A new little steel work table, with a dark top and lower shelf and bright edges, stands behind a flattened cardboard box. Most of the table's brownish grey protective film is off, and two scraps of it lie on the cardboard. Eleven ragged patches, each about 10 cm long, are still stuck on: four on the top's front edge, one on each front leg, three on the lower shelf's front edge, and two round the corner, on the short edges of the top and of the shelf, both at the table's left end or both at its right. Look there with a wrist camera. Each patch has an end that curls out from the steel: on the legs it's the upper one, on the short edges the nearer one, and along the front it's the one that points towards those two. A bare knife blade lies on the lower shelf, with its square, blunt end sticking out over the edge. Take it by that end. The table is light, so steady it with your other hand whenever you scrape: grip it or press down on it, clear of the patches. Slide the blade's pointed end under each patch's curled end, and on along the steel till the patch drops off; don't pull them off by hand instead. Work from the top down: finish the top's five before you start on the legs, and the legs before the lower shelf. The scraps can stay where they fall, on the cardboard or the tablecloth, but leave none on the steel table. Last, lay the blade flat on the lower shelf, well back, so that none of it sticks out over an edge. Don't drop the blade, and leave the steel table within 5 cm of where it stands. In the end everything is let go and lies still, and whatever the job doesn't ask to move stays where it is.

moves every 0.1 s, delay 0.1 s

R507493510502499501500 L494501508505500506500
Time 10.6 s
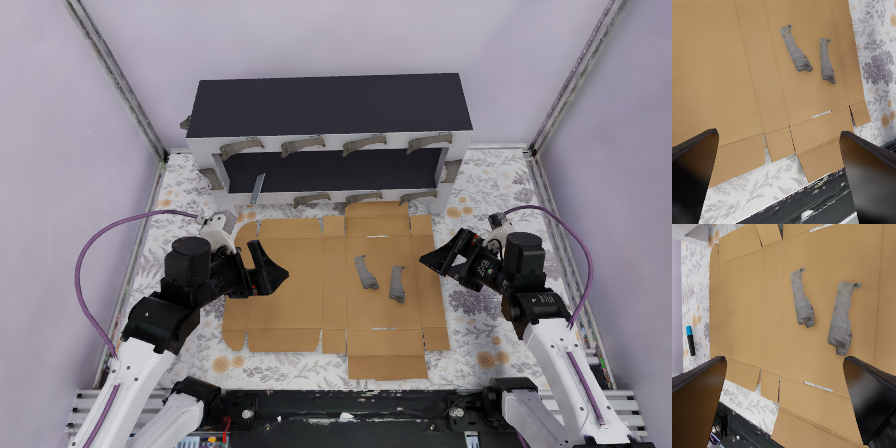C558 R552699350447548570569572503087 L466687342550554568583448480087

R513486520504499502500 L488503516510500511500
R519479529507498503500 L483504523515501516492
R519468533511496504500 L480504528519502520492
R517461534515493504500 L478501532521501521490
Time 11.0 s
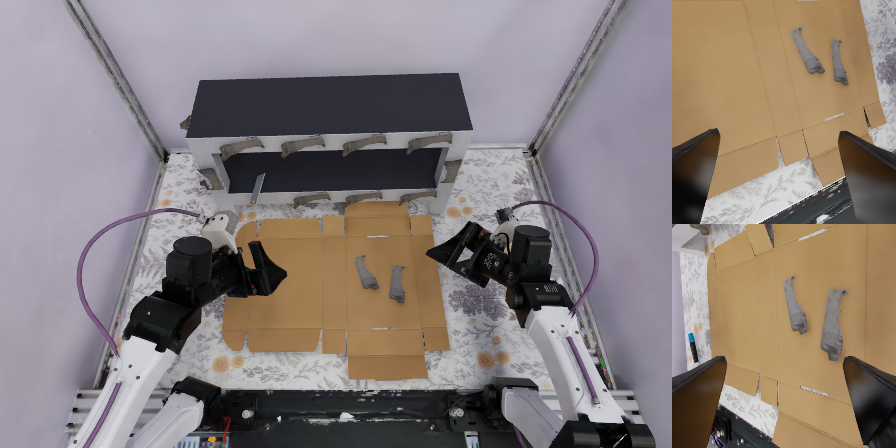C558 R557700355448549570567574498087 L464689344547554570586456476082

R516459535517492504500 L476498534523501522500
R515460535517492503500 L476496535524501522494
R515462534516492503500 L476495536525501522500
R515461533516493503500 L476495536525501522494
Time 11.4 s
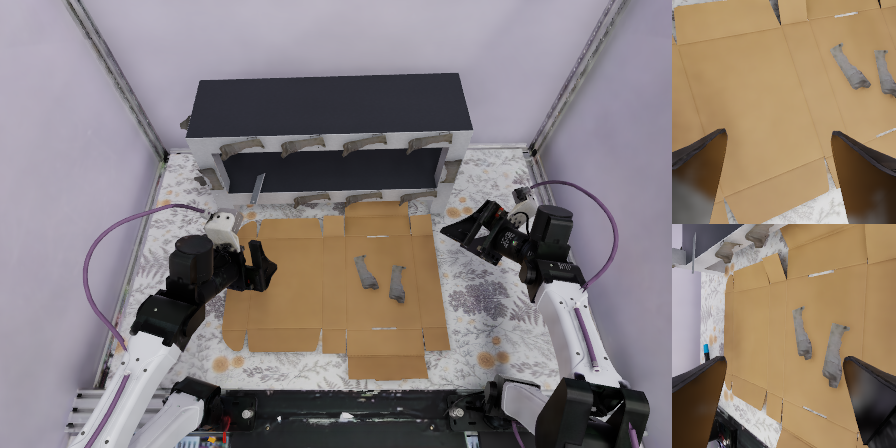C558 R564693365445541573563577505087 L459691351539551577592477469074

R517460534516493503500 L476493536525501522495
R517461533516493503500 L476491536525501523493
R518461533516493502500 L476489536525501523495
R517462532516493502500 L476489536526501523493
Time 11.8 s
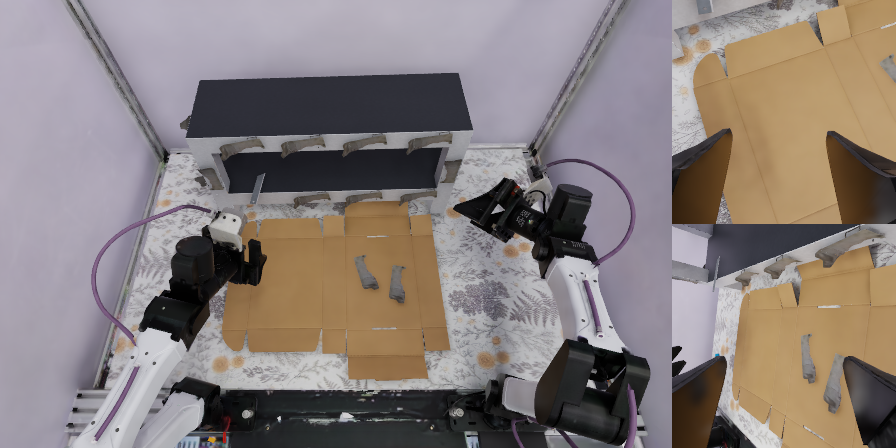C558 R571685375441532574560579513087 L453694359531543585594500465066

R517462532515494502500 L476488535526501522500
R518463532515494503500 L476487535526501522494
R518463531514494503500 L477484535526501522500
R512471521511495502500 L483481527522501517500
